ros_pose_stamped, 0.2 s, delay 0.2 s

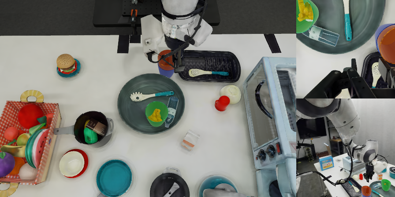R 531 57 151, 2 7 -100, -100 -6 -3, 41. Camera 964 -36 756, -45 -1 -89, 0 100 -1
pose: {position: {x: 0.5306, y: 0.0574, z: 0.1513}, orientation: {x: -0.728, y: 0.684, z: 0.017, w: 0.035}}
gripper: {position: 0.0407}

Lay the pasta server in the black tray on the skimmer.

pose: {position: {x: 0.5717, y: 0.0073, z: 0.1276}, orientation: {x: -0.755, y: 0.656, z: 0.000, w: 0.001}}
gripper: {position: 0.0400}
